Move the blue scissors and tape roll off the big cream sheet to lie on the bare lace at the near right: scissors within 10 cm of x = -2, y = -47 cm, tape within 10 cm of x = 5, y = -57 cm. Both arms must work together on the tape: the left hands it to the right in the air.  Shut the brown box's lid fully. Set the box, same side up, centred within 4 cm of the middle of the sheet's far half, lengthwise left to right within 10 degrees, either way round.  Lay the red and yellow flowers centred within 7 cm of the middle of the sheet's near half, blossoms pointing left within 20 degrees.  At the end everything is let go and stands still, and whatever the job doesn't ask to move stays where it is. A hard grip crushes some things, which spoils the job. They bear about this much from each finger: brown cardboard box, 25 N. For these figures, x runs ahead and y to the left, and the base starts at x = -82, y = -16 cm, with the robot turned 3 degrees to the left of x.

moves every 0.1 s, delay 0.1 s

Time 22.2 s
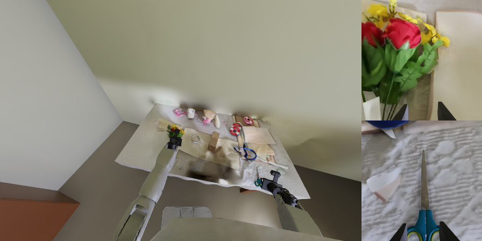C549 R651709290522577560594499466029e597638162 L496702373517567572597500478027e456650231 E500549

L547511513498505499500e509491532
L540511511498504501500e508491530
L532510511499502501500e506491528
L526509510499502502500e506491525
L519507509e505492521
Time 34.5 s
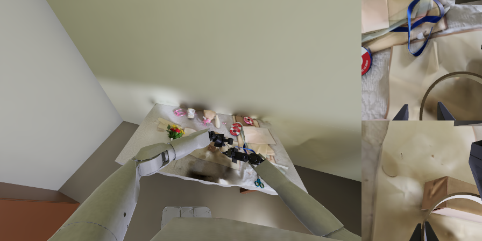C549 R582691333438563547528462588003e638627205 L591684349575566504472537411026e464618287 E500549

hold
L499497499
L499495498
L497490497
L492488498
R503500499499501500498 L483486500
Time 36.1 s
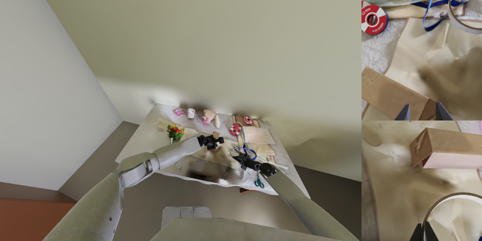C549 R603695325450561561557470576003e638624190 L573685348575562523506528404021e445627276 E500549

R532513481496514504498 L487528492492482497494
R533512481496515503498 L487528491492482497492
R534511482497515503498 L488529489492482497495
R533511482497514504498 L489529489492483497500
R532512482497514504498 L489529489491483497500
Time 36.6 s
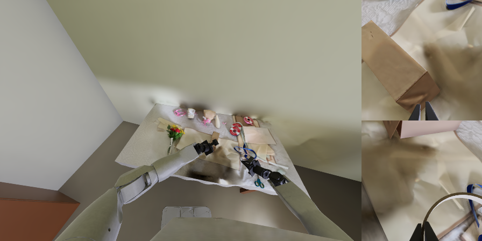C549 R619698318462561570576477561003e635624180 L566697348568562539538516409005e445636263 E500549

R534512482497515503498 L491527489492483496495
R533511482497515504498 L491526490492483496495
R533512482496514504498 L492525490493486497500
R534512482497514504498 L494521491494489498500
R534510483497515503498 L497514493496493499500
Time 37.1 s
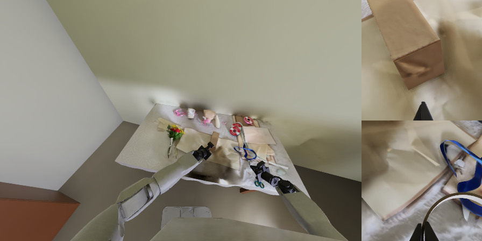C549 R636703311476563574590485541003e631625172 L560708345559564549562503422000e449643250 E500549

R534510483497515503498 L499508496498495499500
R532511482497514504498 L499504498
R533511483497515504498
R535510483497515503498
R533510483497514504498
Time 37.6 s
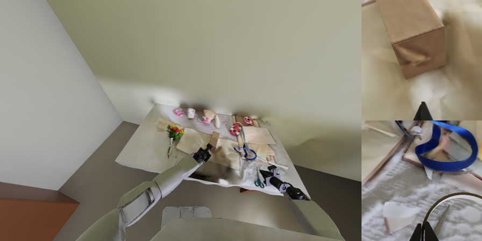C549 R653706304491565576598493518003e626626169 L559711344557565551567501425000e451645247 E500549

R532511484497514504498
R532512484497514503498
R525517488498511503498
R519520490498509502498
R513521496499506501498
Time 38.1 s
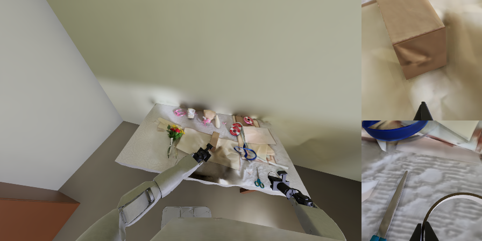C549 R667713295503568573600499497003e622629168 L559711344557565551567500426000e451645247 E500549

R507521499500503501498
R505517502
R501515502
R499508502
R499503502
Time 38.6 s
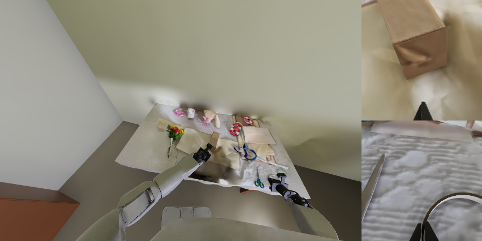C549 R671722295507569572600500491003e620632172 L559711344557565551567500426000e451645247 E500549

R500501501500500500525
R501500501500500500525
R500500501500500500519
hold
hold
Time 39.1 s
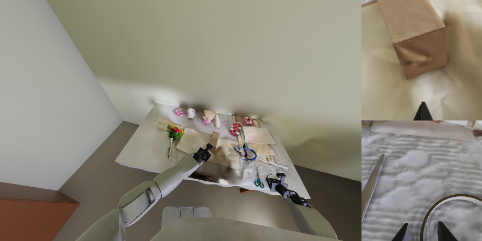C549 R671722295507569572600500491027e620632172 L559711344557565551567500426000e451645247 E500549

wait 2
R500498500
R500496500
R500491498
R500487497
R500483492
R502481487
R500487489
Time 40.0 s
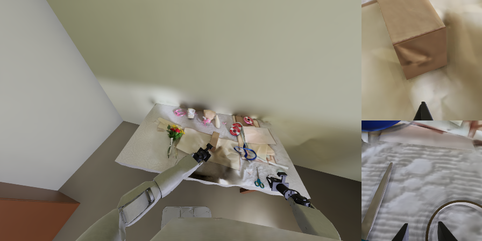C549 R670717295506568573600500492027e620631170 L559711344557565551567500426000e451645247 E500549

R500490489
R501489489
R499488490e496496487
R501492491e495498490
R499495492
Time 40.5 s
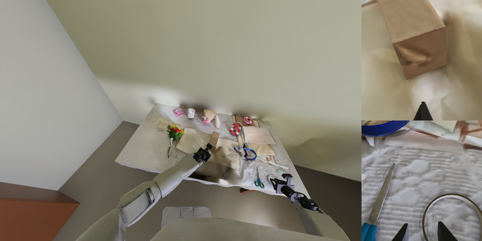C549 R670711291506568573600500492027e620628164 L559711344557565551567500426000e451645247 E500549

R498495493
R498495492
R500494492
R500496494
R499497495
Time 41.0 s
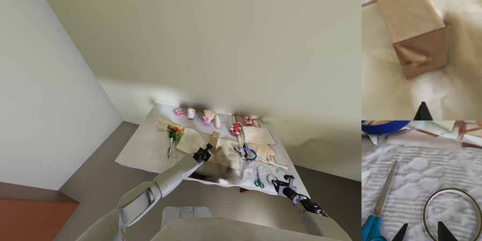C549 R670708289506568573600500492027e619627161 L559711344557565551567500426000e451645247 E500549

R500497495
R500497495
R501499496
R500500498
hold
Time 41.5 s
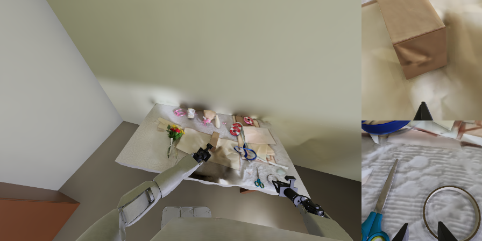C549 R669708287506568573600499492027e619626160 L559711344557565551567500426000e451645247 E500549

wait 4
L504502502
L507505504
R498499501 L515512508500499500500
R496499503 L522516511500498500500
R491499508500501500500 L524515513
R487498513499502500500 L525510513500499499500
